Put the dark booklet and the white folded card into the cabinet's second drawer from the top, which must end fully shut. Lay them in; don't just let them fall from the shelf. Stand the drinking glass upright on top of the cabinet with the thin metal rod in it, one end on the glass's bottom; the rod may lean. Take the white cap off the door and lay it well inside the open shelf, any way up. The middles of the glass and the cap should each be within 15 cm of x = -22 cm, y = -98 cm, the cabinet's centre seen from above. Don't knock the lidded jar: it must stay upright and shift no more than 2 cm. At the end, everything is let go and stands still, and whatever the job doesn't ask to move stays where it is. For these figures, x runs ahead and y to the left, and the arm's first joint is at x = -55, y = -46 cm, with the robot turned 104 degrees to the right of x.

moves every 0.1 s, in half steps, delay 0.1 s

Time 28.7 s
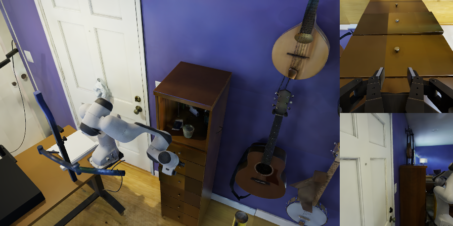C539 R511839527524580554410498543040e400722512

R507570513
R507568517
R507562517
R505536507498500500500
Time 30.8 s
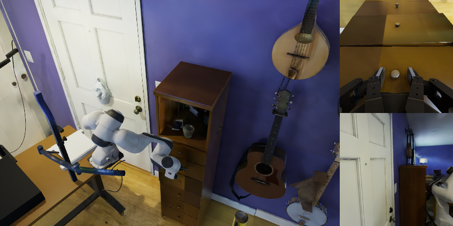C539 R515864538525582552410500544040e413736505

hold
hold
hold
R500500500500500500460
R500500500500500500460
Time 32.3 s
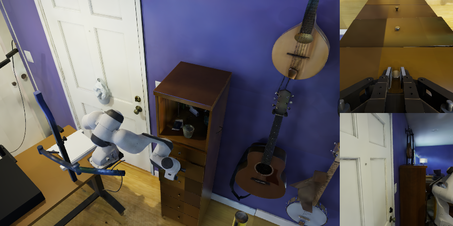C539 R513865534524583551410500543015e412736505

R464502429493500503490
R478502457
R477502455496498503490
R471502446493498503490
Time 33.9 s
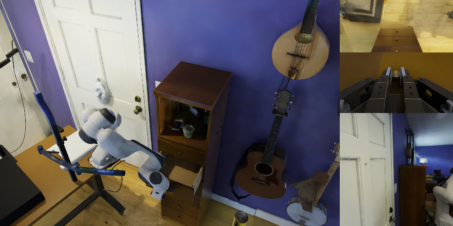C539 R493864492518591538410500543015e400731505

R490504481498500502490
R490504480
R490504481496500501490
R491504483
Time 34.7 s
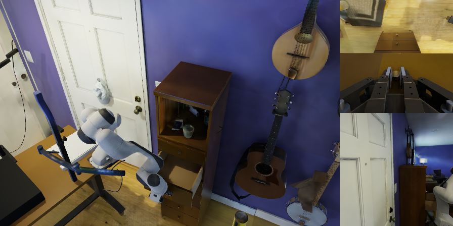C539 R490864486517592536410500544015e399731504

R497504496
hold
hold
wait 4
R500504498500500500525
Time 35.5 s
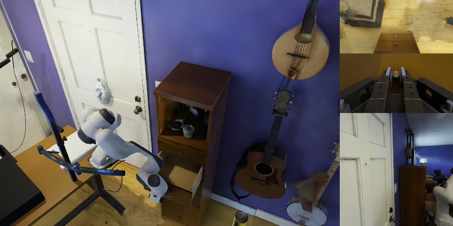C539 R490865486516592535410499543015e399731504

R500502498500500500525
R500502498500500500525
R502500498500500498516
R502498500500500500508
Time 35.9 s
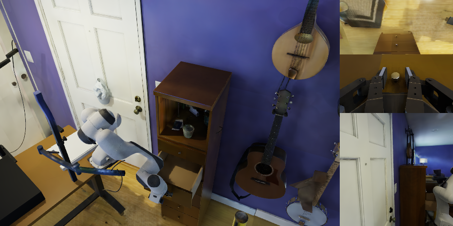C539 R489865485516592535410499544036e399731504

hold
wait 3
R493472485499488494500
R490446467495476487500
R485426464497470484500
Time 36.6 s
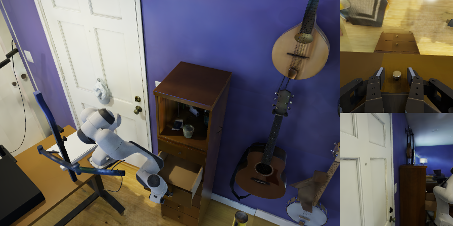C539 R490862483517592535407503538040e397731504

R490430478499466484500
R504440497499466484500
R509442502499468482500
R509446515499466482500
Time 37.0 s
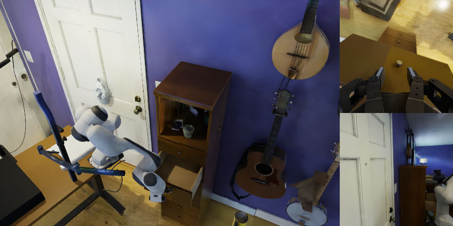C539 R489848479520590538402516514040e389727506

R510446520501466484500
R514452530503468483500
R519456535503468481500
R520462539503468481500
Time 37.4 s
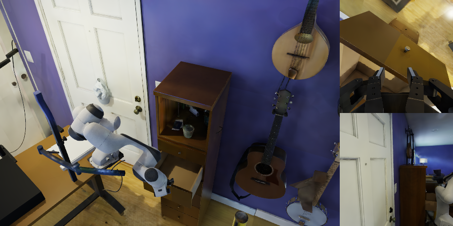C539 R492837484521588543405528489040e385726506

R516462544503468481500
R519464547503468481500
R518464550503468481500
R516468550503468481500
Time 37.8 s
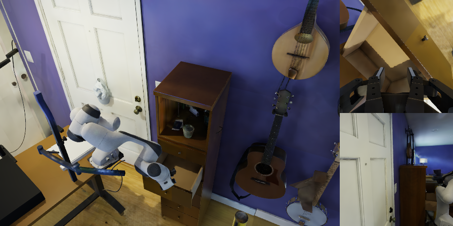C539 R496828494521584550415541467040e382727506

R516466552502468479500
R514468552504468479500
R512468555504468479500
R512468555502470479495
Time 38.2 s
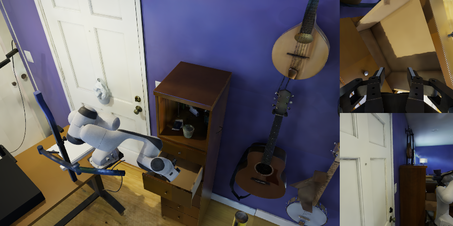C539 R500821505521579557433554449040e379730504

R512466555502470479495
R511466555502470479500
R510466553502470479500
R509466555502470477500
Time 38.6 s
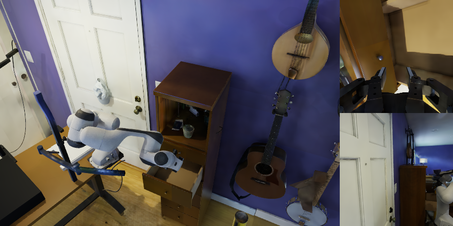C539 R503813518519575564459565436035e378734501

R507466556502470477500
R505466556504472477500
R505466556504472477500
R505464558501472475500
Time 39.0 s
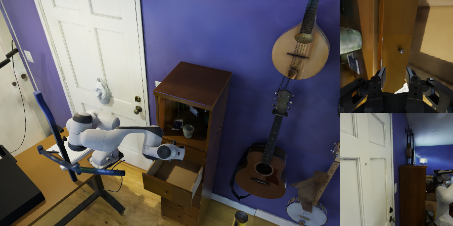C539 R505806529517571568482570431035e377737499

R505464558501472475500
R503466560503472475500
R501466559503472475500
R501466559501472475500
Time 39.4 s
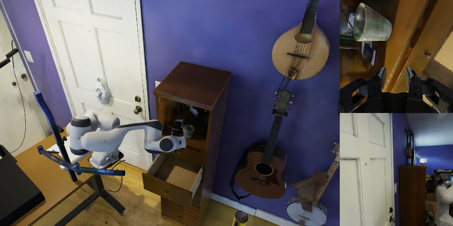C539 R506799542515567573511572432035e377742497

R501466561501474475500
R503482536501486485500
R500484535503486483500
R501476547504478477500
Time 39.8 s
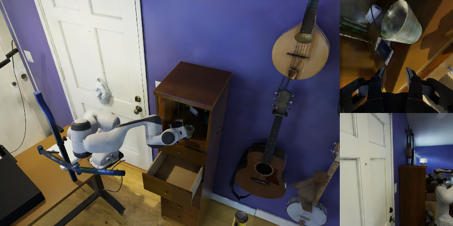C539 R506793552513564576533570436035e379746495

R503470567503474473500
R508474564501474473500
R507476558503474473500
R507480558503474473500
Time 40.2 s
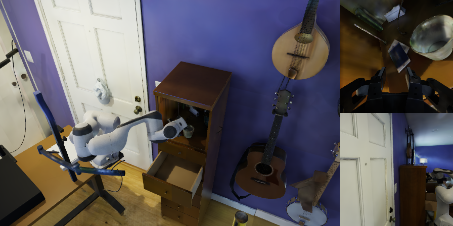C539 R506787565510560579557562446035e382751492

R511486557503476473500
R516488560505476471500
R518492560505476471500
R518496560505476473500
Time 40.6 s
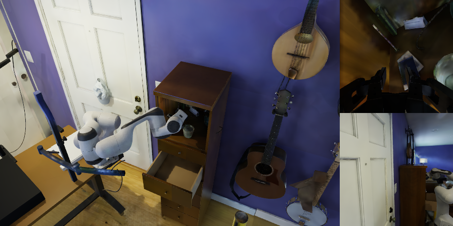C539 R509784577506556582578549461035e390757491

R520500553503478475500
R521502545504482479500
R517504533503486481500
R507502517502494489500e511492504
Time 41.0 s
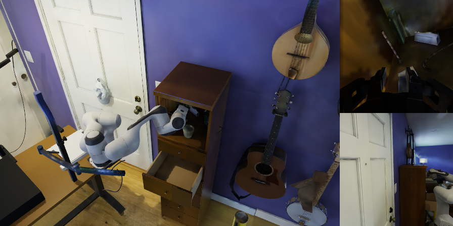C539 R512783588503553585591535475035e399762491

R507504513501494494500e509486504
R505504515500492492500
R508504521502492491500
R510504519502494491500
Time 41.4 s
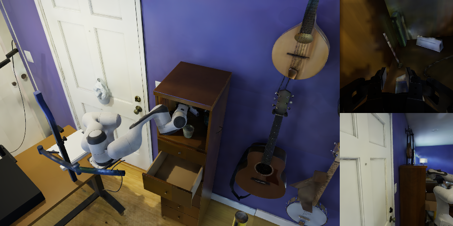C539 R513784592501553585594529480035e402762491

R509504513502496491500
R507504513501496494500e509490504
R507504515501496494500e509488504
R507504513501496494500
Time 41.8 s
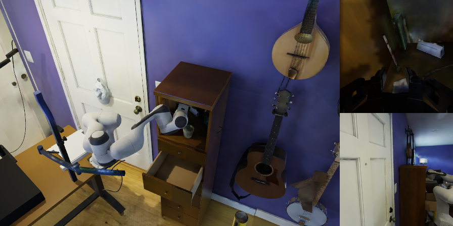C539 R515785594501552586596524484035e405763492

R503500507
hold
hold
hold
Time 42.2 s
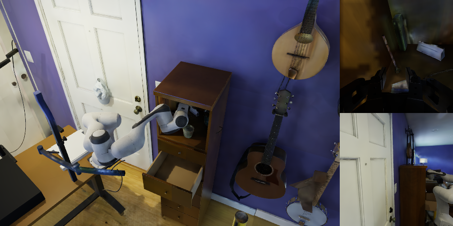C539 R515785596501552586596522485035e407762493

R499494496500484498500
R498492492499470494500
R501484504507466497500
R497482519518472497500
R492480544522480496495e532514510
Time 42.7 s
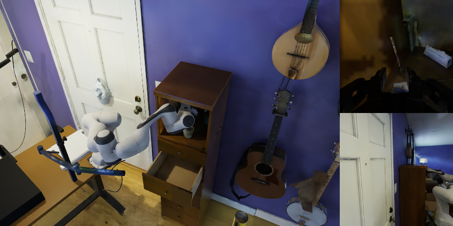C539 R514783596486549586598519505035e413764494

R494478552517490495495e522496510
R496478552509494494500
R498490543511498492500
R502498532515500491500
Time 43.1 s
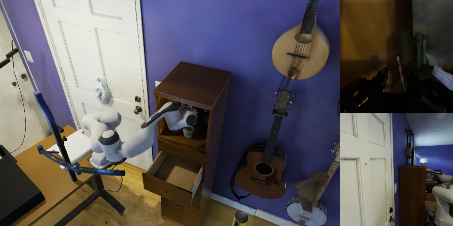C539 R513778607481539590598512515030e418766496

R500502531513502493500e498500498
R499502527507502495500e496480503
R501498514
R498500511505502495500
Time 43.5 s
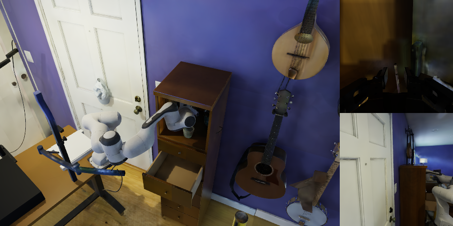C539 R513778612483533593599508515030e418767496

R500502510509502494500
R497504517511502496500e496498499
R499504515507500497500e498484500
R500502512507502495500
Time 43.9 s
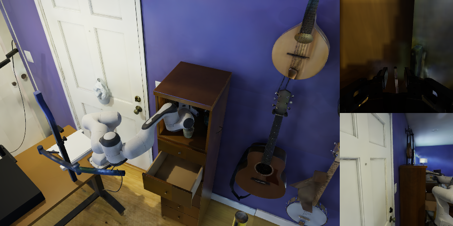C539 R513779615485528595599504514030e418769496

R500500512509502494500
R498502511507502497500
R498502502e496488501
Re496476501
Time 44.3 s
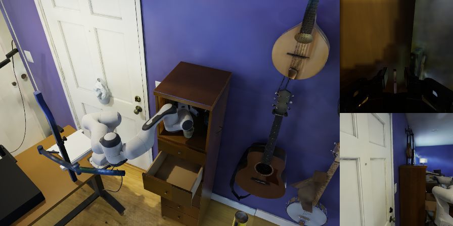C539 R513779617487523596599500514030e418769496

hold
hold
hold
hold
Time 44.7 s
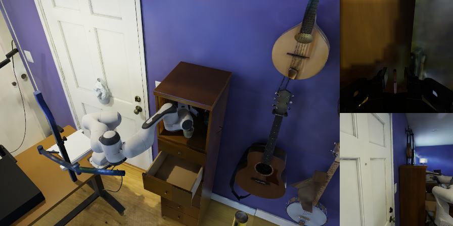C539 R513779616487524596599500513030e418767496

hold
hold
R500500500500500500470
R500500500500500500470
R500500500500500500473
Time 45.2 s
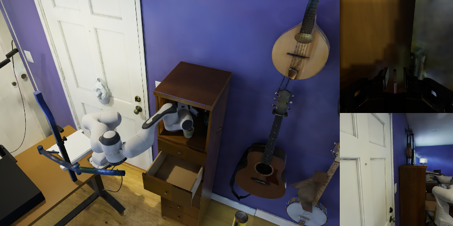C539 R513779616487524596599500513023e418766496

R500500500500500500482e498480502
R500500500500500500492e498480502
R500500500500500500494
R500500500502500500494
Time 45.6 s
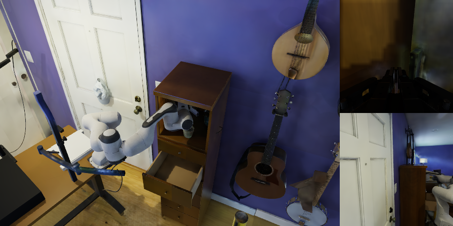C539 R513779617487524596599500513006e418764496

R500500500502500500494
hold
hold
hold
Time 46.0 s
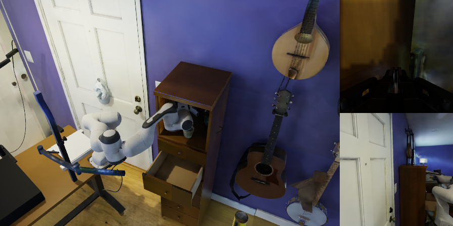C539 R513779617487523596599500513006e418765496

hold
hold
hold
R503472483506502501494
R504446469513502502494
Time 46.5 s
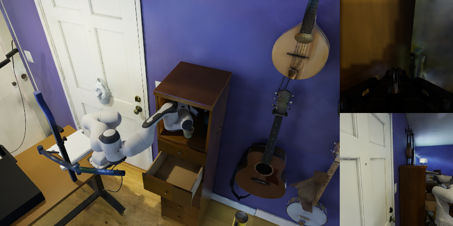C539 R513778616487523596599500513006e417765496

R509424441518504501494
R513426428520502500494
R519432417520502500494e478506490
R520438415518502499494e483494495
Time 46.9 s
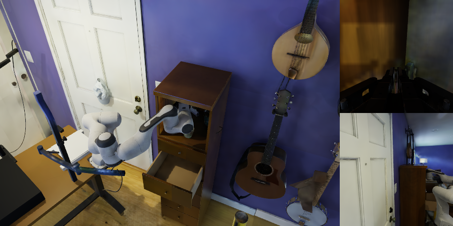C539 R516764604491510599600498509006e412767493

R520452425512502500494
R516466436508500500494
R517476442506500501494
R513482461e500484502
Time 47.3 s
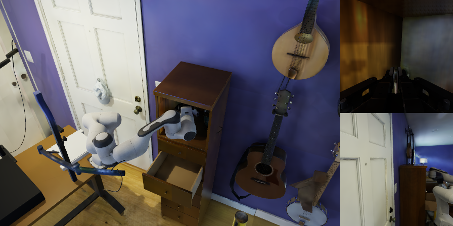C539 R520755588493502600600497507006e409766493

R513486459e501472504
R517490450
R523486428500500500494
R514494455
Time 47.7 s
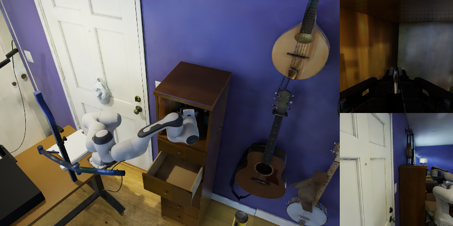C539 R524751577494502600600497506006e410763493

R515504462496500501494
R522512453492500500494e516486509
R529514427490500500494e521484512
R516508454494498501494
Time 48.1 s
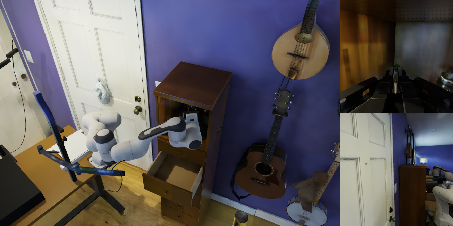C539 R527752566495505600600497505006e411762494

R511534492492498502494
R507566507486500503494
R509574496484500501494
R505538495490500500494
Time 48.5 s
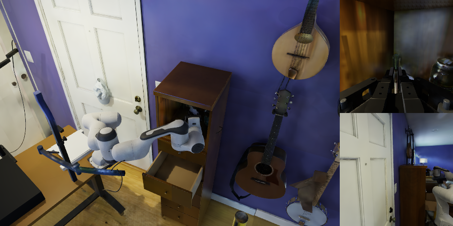C539 R530761563494512599600498506006e414761495

R502530502492500500494
R501536506492500502494
R502544508492500502494
R501534506
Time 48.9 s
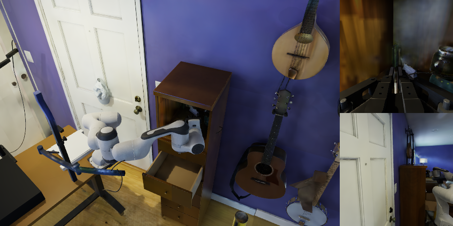C539 R530769563494518598600499506006e414760495

R501522504496500501494
R501520504496498501494
R503520504
R503518504496500501494
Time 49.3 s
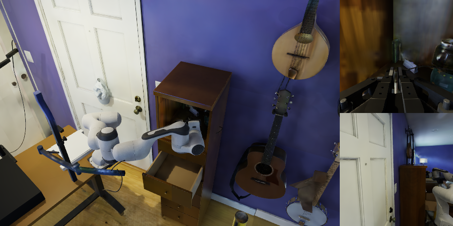C539 R530773564494521598600499506006e414760495

R502516502
R500516502496500501494
R498516502
R500512502
